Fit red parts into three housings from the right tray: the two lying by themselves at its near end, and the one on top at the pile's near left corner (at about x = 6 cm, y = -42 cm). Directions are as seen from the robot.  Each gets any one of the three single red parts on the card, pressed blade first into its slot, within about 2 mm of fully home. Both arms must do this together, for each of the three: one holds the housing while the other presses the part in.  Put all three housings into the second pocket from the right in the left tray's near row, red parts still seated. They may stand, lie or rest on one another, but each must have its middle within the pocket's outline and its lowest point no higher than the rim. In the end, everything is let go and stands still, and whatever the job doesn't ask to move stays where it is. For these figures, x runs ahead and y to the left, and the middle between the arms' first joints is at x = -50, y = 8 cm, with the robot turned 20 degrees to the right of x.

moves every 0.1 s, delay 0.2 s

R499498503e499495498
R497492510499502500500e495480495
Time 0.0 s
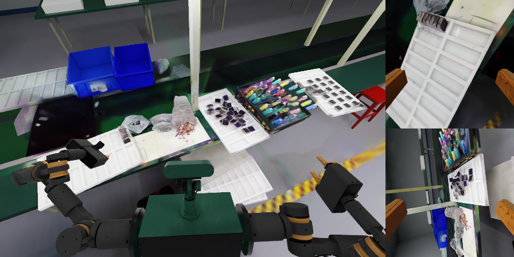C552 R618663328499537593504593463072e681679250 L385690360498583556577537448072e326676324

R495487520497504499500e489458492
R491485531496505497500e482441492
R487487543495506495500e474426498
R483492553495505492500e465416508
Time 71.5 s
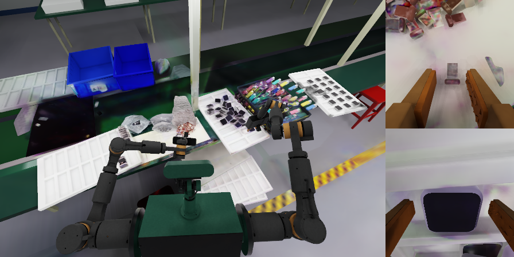C552 R602751440497599511406501465059e592652361 L486754418505582558599501490023e410675358

R499502501
R499502501 L500502500
hold
hold
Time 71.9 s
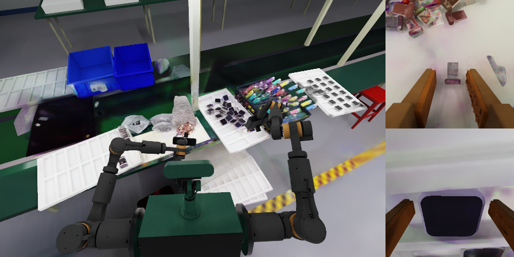C552 R602752440497599511406501465059e592652361 L486755418505582558599501490023e410675358

hold
hold
R500500499501500500477 L500500499500500500477
R500500500501500500477 L500500499500500500477
R500500500500500500486 L500500500500500500486
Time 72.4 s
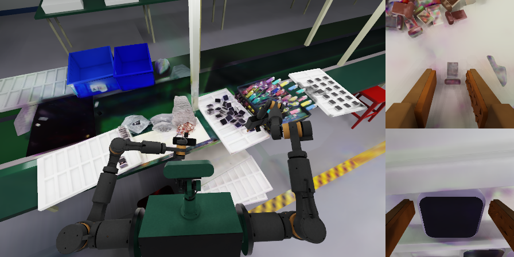C552 R602753440497599511406501465055e592652361 L487755418506582558599500489019e410675358

R501500500500500500490 L500500500500500500489
R500495500500500500490 L500494500500500500489
R500490500500500500490 L500489500500500500489
R500488500 L499487499501504501490
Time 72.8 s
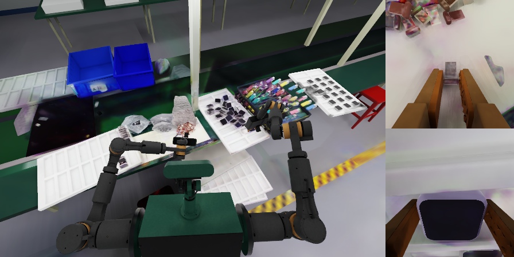C552 R602753440497599511407501464047e592652361 L487755418506582558599500489012e410675358

R500488500 L499486498502509503490
R499488499500495500490 L498485498503512505490
R498488498501491499490 L498485498503514505490
R495488497501488499490 L498487498503514505490
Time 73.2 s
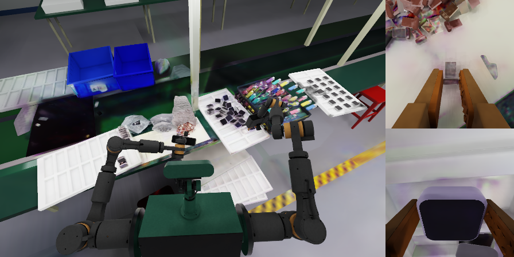C552 R601748440496599511407500463047e592650360 L486750417508581558598505481012e408672358

R494488495500485498490 L497487498503514505490
R497493497501491499490 L498491498502508503490
R496493497501491499490 L498491499502508503490
R494490495500485498490 L499489497503513505490
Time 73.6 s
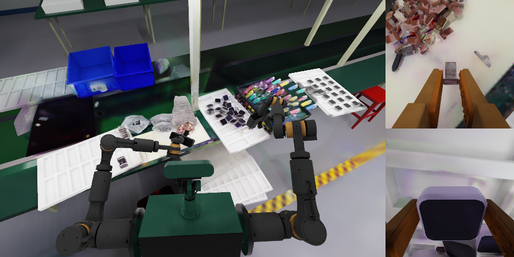C552 R600743439496599511415503447047e591646358 L485745416513580559591513462012e402668357

R497493497500490499490 L498492498502508503490
R497493497501491499490 L498491498502508503490
R494490495501485498490 L498488497503513505490
R496493497500490499490 L498491499502508503490
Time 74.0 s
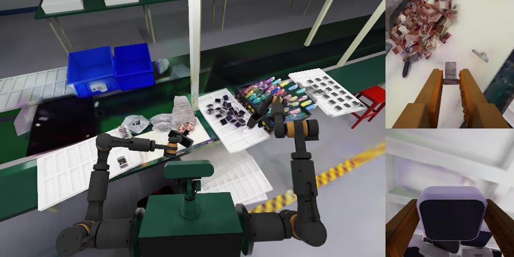C552 R599740437496599511427505432047e590642356 L485741415518579559583520448012e398665357

R496493497500491499490 L498491499502508503490
R495490495501486499490 L499489497503513505490
R496493496501490499490 L499492499502508503490
R496493497501490499490 L498492498502508503490
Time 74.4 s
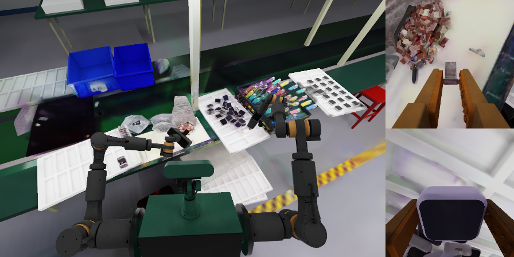C552 R597736435496599511439506421047e590640354 L484737414522578558573527437012e395662356

R494490495500486498490 L498488497503512505490
R496492497500491499490 L498491499502508503490
R496493497501490499490 L499491499502508503490
R495491495501485498490 L498489497503513505490
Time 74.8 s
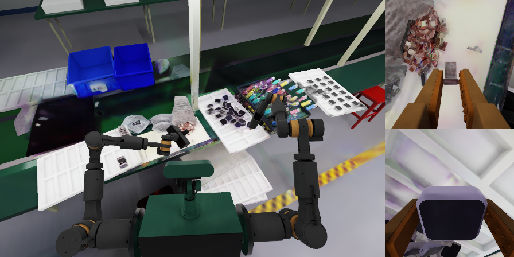C552 R594733433496599511455508411047e589636352 L484733413526578557560533427012e391659355

R496492497500491499490 L499491498502508503490
R496492497500491499490 L498491498501508503490
R494490495501485499490 L498488497503513505490
R496493497501490500490 L498491499502508502490
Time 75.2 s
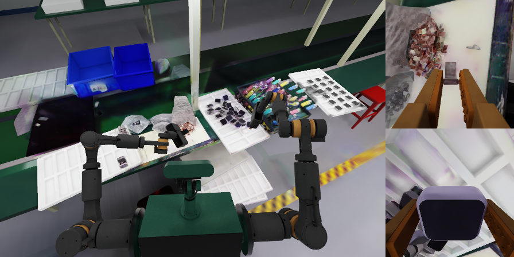C552 R593729432496599511470510405047e589633350 L483730412530578555548538421012e389657354

R499498499 L500497500
hold
hold
hold
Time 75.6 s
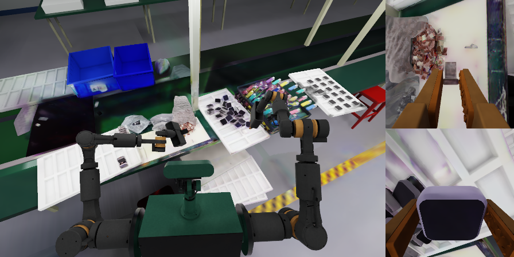C552 R591727431495599511481510402047e588631349 L483727412533578553539540417012e386655353

hold
R479501505502495501490e492500500
R425503514508483504490e474500498
R363506514513471508490e455499494
R325507498515465511490e445500490
R393504491509479506490e466500493
